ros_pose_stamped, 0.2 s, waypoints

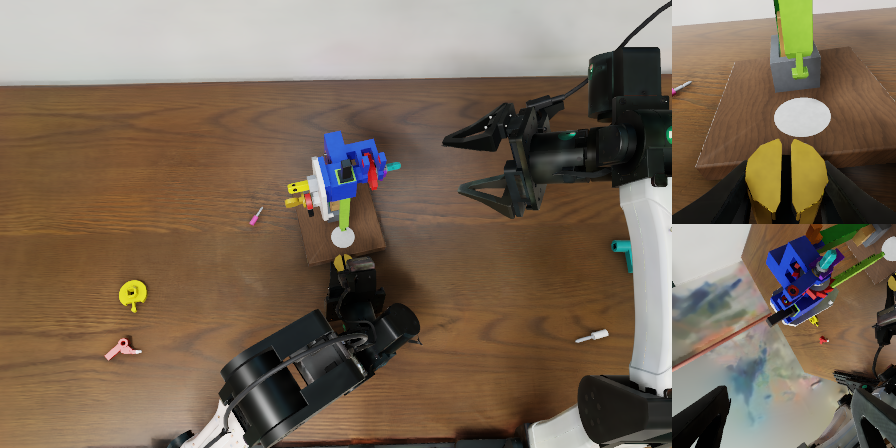R 351 -120 373, 24 80 -54, -50 -38 -78, 69. L 331 18 32, 94 20 -29, 17 -98 -13, 36. Camera 50 42 932, 38 -1 -93, -3 -100 0
right_pose: {position: {x: 0.3510, y: -0.1203, z: 0.3728}, orientation: {x: -0.829, y: 0.289, z: 0.020, w: 0.478}}
right_gripper: {position: 0.0691}
left_pose: {position: {x: 0.3309, y: 0.0185, z: 0.0317}, orientation: {x: -0.803, y: -0.030, z: -0.586, w: 0.103}}
left_gripper: {position: 0.0358}

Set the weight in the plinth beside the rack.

right_pose: {position: {x: 0.3510, y: -0.1205, z: 0.3729}, orientation: {x: -0.830, y: 0.290, z: 0.019, w: 0.477}}
right_gripper: {position: 0.0696}
left_pose: {position: {x: 0.3412, y: 0.0074, z: 0.0601}, orientation: {x: -0.779, y: -0.092, z: -0.618, w: 0.056}}
left_gripper: {position: 0.0000}
